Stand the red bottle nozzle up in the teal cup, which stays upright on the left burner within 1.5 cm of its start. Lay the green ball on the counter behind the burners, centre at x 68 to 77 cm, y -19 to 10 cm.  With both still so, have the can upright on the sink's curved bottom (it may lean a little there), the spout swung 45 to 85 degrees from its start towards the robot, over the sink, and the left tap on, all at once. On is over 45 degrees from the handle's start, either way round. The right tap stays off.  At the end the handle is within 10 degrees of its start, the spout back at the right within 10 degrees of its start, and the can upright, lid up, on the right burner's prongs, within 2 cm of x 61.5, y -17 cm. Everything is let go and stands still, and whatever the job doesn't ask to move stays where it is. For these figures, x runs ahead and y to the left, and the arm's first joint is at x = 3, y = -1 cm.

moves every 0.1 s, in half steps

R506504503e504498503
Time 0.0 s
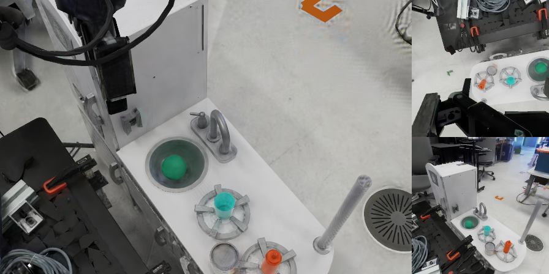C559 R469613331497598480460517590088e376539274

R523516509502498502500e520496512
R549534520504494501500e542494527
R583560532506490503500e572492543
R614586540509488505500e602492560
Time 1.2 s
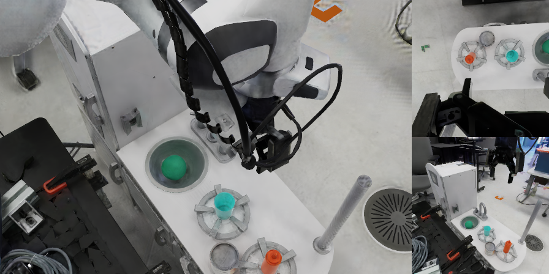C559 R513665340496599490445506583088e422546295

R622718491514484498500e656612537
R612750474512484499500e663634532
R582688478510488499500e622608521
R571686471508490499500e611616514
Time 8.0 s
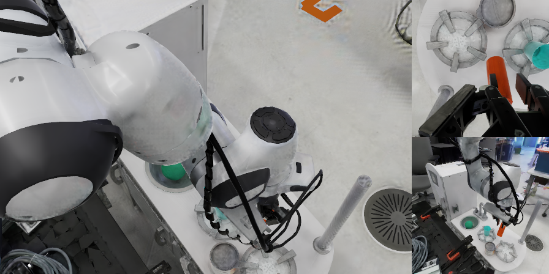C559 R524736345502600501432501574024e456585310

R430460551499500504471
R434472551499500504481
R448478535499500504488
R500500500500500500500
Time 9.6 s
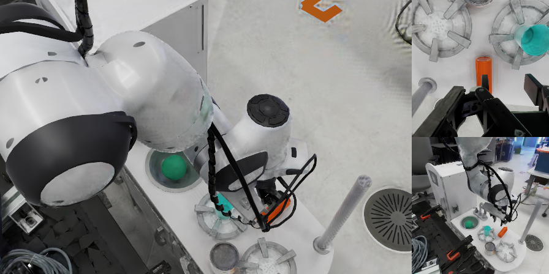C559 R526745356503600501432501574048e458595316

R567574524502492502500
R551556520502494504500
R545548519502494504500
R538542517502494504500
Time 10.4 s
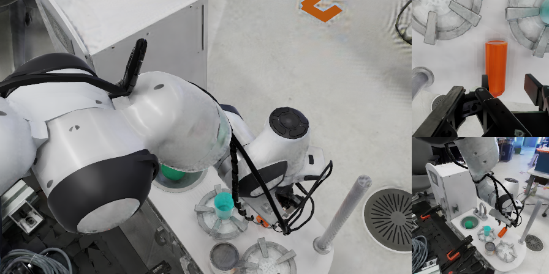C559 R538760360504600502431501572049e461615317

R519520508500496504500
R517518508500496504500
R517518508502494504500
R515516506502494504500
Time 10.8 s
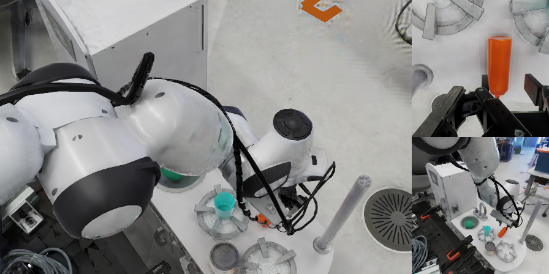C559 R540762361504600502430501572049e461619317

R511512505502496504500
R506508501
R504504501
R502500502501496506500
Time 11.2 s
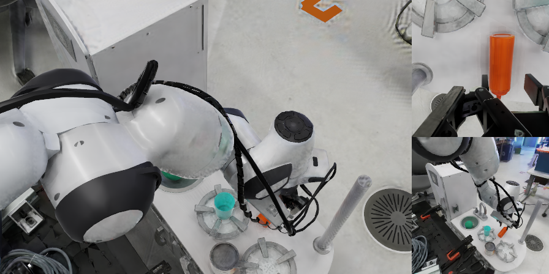C559 R541763361505600503430501572049e462621317

R500498502501496506500
R500498502500496504500
hold
hold
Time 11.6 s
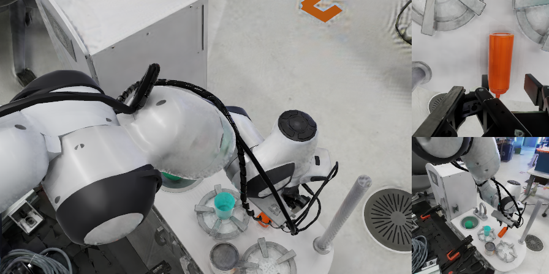C559 R541763362503600503429500571049e462622316

hold
hold
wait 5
R502518498
R502536498498500502500
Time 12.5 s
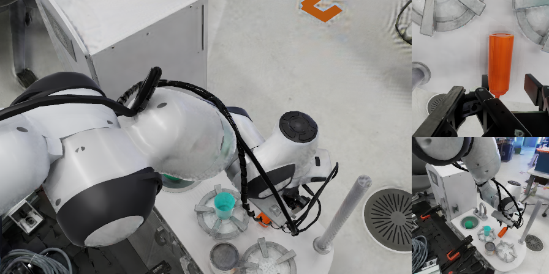C559 R541764362502600503429499571049e462623316

R502548498
R504552500
R506548501
R508534503
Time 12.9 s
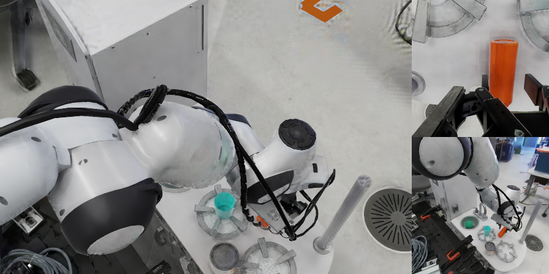C559 R540771361501600502429499571049e461630316

R508526503
R509522505500500502500
R506520503
R507520505
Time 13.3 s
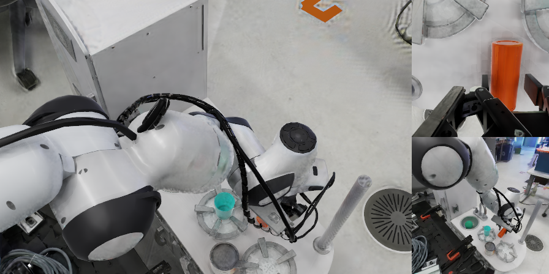C559 R541774361500600502429499571049e461634315

R506522503
R506524503
R504518503
R504512503
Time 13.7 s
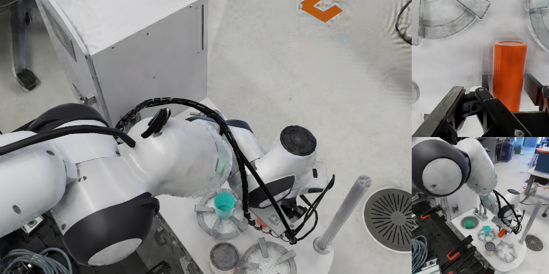C559 R541776361500600502429499571049e460638315

R504506503
R502502504
R502500504
hold
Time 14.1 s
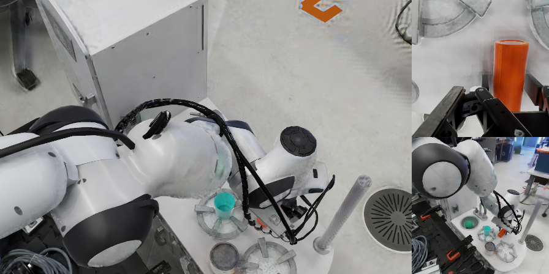C559 R541777361500600502429499571049e460639315

hold
hold
hold
hold
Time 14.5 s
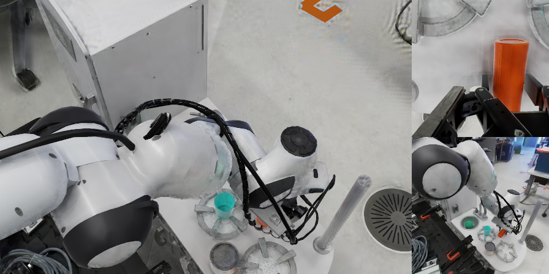C559 R541777361500600502429498571049e460640315

hold
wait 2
R500498500500500500460
R500500500500500500460
R500500500500500500460
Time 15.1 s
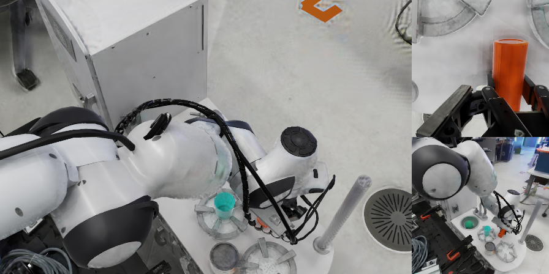C559 R541777361500600503429498571035e460640315

R500500500500500500464
R498500500500500500466
R498500500500500500466
R498500500500500500466
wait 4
R498480500500508500490
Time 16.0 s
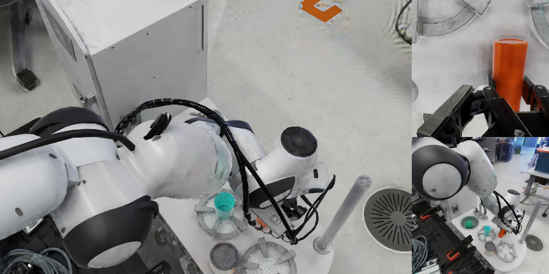C559 R541777362500600503429498571033e460639315

R498462500500518500490
R496450502500534500490
R496442502498546500490
R494446501496554499490
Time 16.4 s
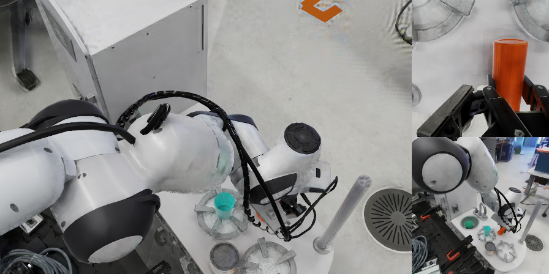C559 R541773363499600505441496581033e460636316

R494454497496556499490
R493468493494558497490
R495478491494560497490
R497484488493560495490
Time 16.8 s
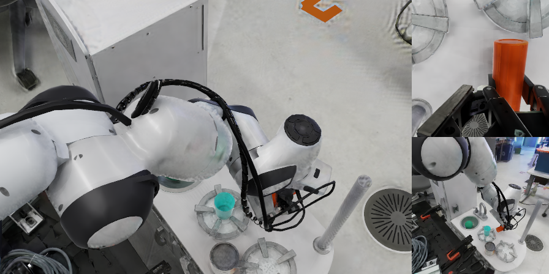C559 R540769364498600504466496594033e460631318

R497488490495560495490
R499488492495560495490
R501486492495560495490
R503484494495560495490
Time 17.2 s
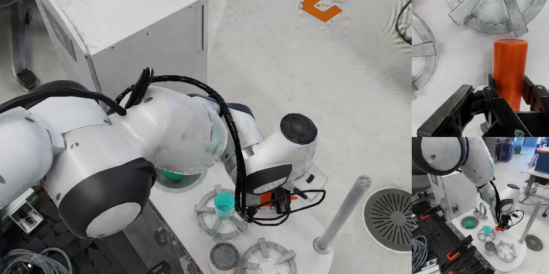C559 R539770365499600503494497600033e458630321

R503484494495560495490
R503484494495562495490
R501484494495562495490
R501484494495560495490
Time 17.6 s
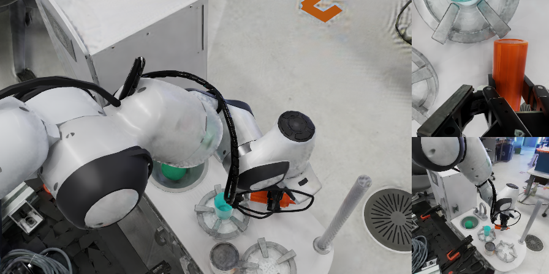C559 R538769366500600503523497597033e457630323

R501484494495560495490
R503484494495560495490
R503484492495560495490
R503484492495562495490
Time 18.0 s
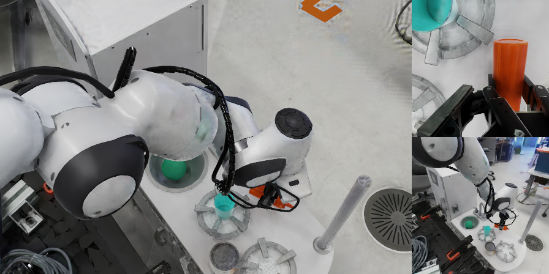C559 R538769367500600502550498587033e456630325

R503486492495562495490
R503486492496562497490
R503486492496560497490
R501488492494560497490
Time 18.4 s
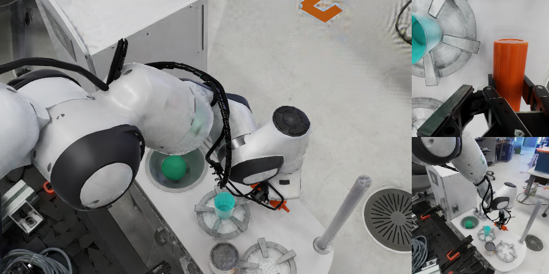C559 R537769367501600502572498569033e454630328

R501490492494560497490
R499502492494562499490
R497514492494562499490
R499522492494558499490
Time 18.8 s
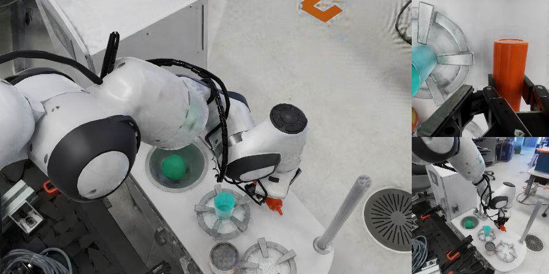C559 R536769368501600501589499545033e452630329

R503526494496552499490
R507522495496540499490
R512520497496526499490
R514518496496518497490
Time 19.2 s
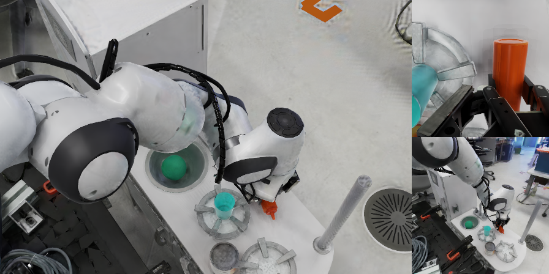C559 R535773367501600500596499529033e451634330

R514516496496512497490
R512518497496510497490
R512516497498508498490e502528486
R512510499498508498490e504522487
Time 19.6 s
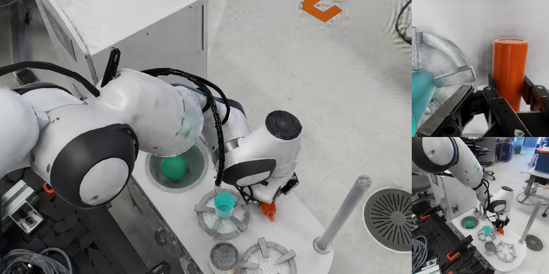C559 R535776367501600500597499526033e451637329

R514504496498506498490
R514500496498506498490
R514498496
R512498497
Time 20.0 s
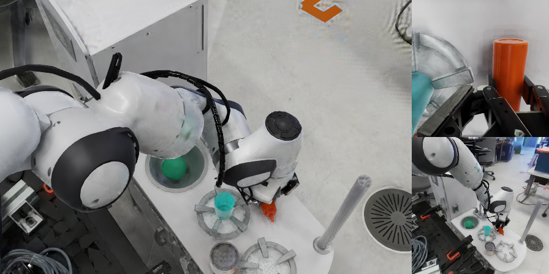C559 R536776367502600499597499525033e451638329

R510498497
R508498497
R506500497
hold
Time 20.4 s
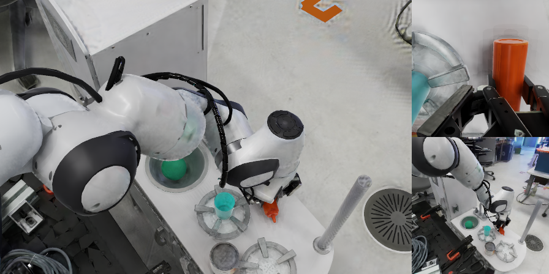C559 R537776367502600499597498523033e452638328

hold
hold
hold
hold
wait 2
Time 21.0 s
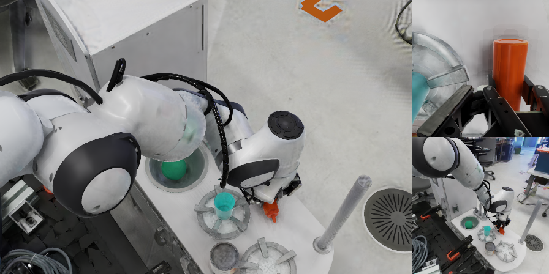C559 R537776367502600499597499523033e452639328

R500498500500498500520
R500498500500498500520
R500494498508500503520
R500492496519500506514
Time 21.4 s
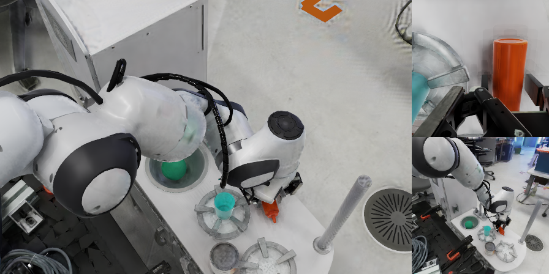C559 R537776367502600499597499523050e452639328

R501488492533500508500
R507480489545500508500
R506478485552500510500
R504478483554500509500
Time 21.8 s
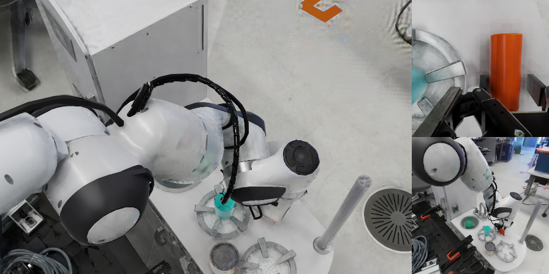C559 R538777366496599516597500522054e457637320

R498484486554500509500
R495492491552500510500
R491500495547500508500
R488508500545498508500
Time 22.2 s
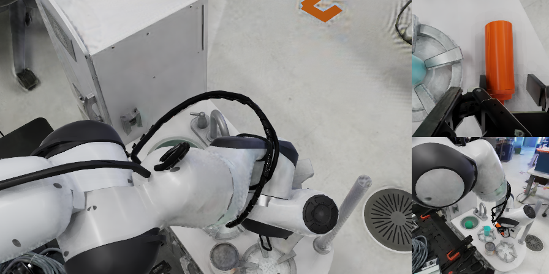C559 R539774363490589544598500522054e464637306

R486512504537498507500
R489514507525500505500
R491512511514500500500
R492510517508500499500
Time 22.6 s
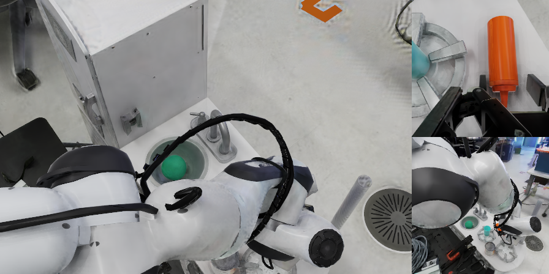C559 R539775361488583554598500522054e465641299

R490508519
R490506517
R491508509
R494506503
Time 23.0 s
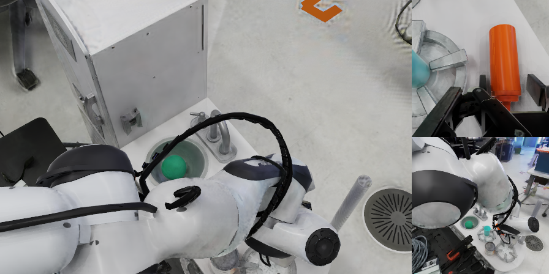C559 R538775364488582556598500522054e465641300

R500506498
R501502496
R503502494
R501502494
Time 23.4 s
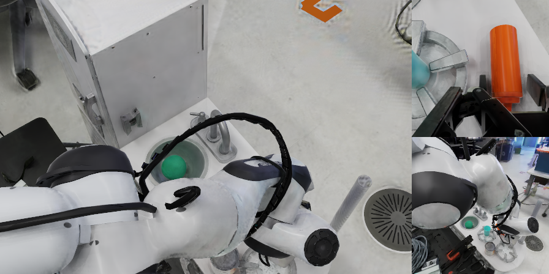C559 R538776364488582556598500522054e465642300

R501502494
R501502496
hold
hold
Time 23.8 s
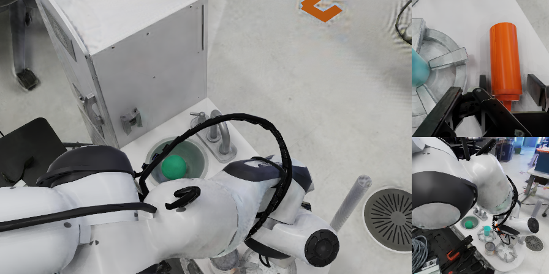C559 R538776363488582556598500522054e465642300

hold
hold
R500500500500500500460
R500500500500500500460
R500500500500500500460
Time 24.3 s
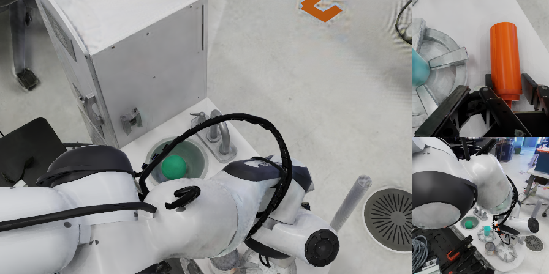C559 R538776363488582556598499522037e465642300

R500500500500500500460
R498500500500500500465
R498500500500500500465
R500500500500500500465
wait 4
R498472500
R498446502
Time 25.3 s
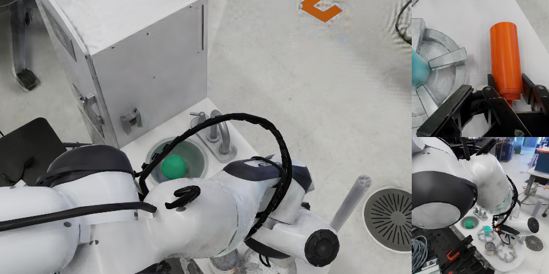C559 R538776364488582556598499522034e465640300

R489406509
R480372517
R467348524
R453336528
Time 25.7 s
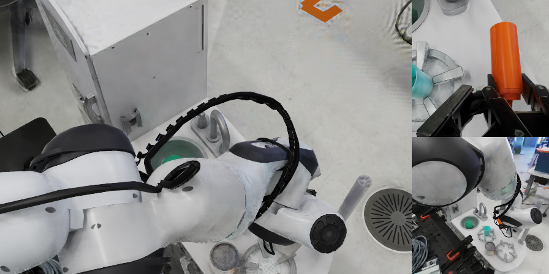C559 R540762367490582556598498521034e467627301

R441334528
R434338522
R441382509
R449426496
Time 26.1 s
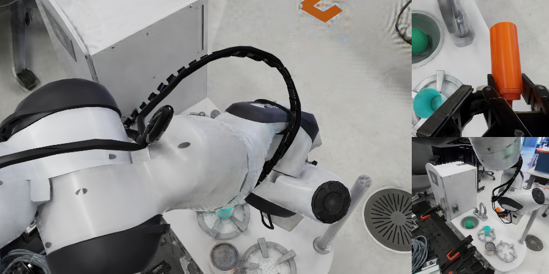C559 R536742373489581557597498523034e467608301

R458464489
R468486488
R477492491
R483490494
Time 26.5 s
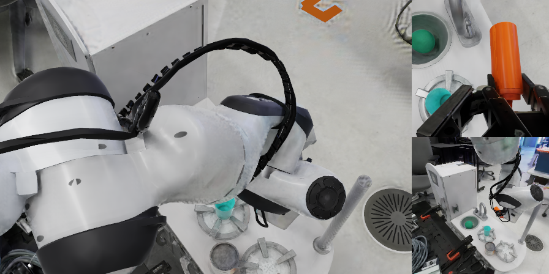C559 R533741371488582555597499523034e466604301

R488484498
R492484501
R494488501
R498494500
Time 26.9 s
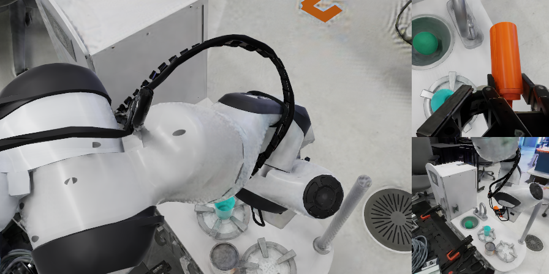C559 R532738371488582556598499522034e466602300

hold
R500504500
R502506502
R502506502
R502504502
R502504502
R502506502
R502506502
R504506501
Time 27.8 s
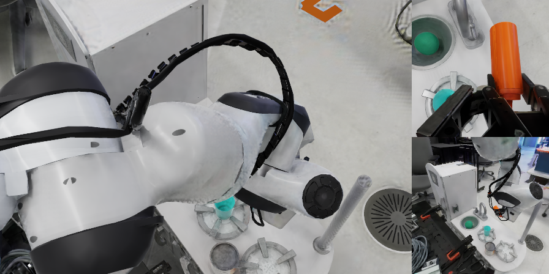C559 R531738371488582556598500522034e466601299

R502506502e500506502
R502506502500498498490e500506502
R500506500502494498490e500506502
R498504500501490496490e500504502
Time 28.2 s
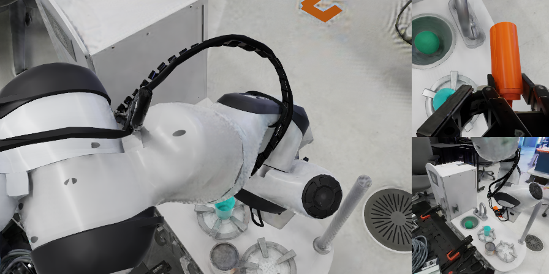C559 R531739371488582555597499523034e466601299

R496504499503486494490e500504504
R494504499503482492490e499502504
R492504497505476489490e499502506
R487506496507472489490e499500506
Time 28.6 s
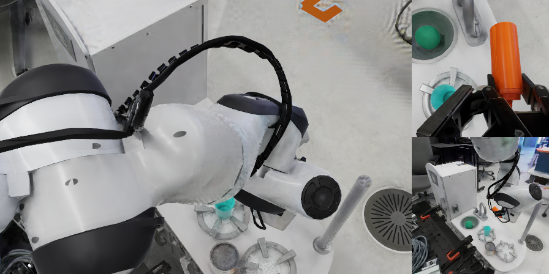C559 R530739371487582555595495530034e466602299

R483506494506470487490e497500508
R479506491506466487490e497498508
R477504491508464487490e495496511
R472502489510460487490e496494513
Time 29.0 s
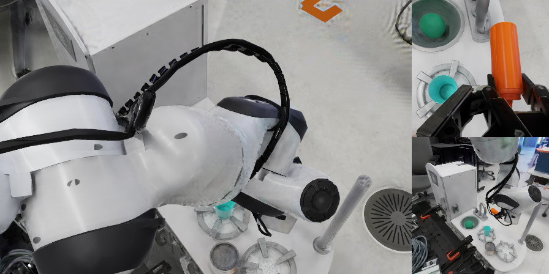C559 R528741370485582555589487544034e466602300

R472500489512458486490e496492513
R470500490512456484490e494492513
R470498490514454482490e494490515
R470496490514454480490e494490515
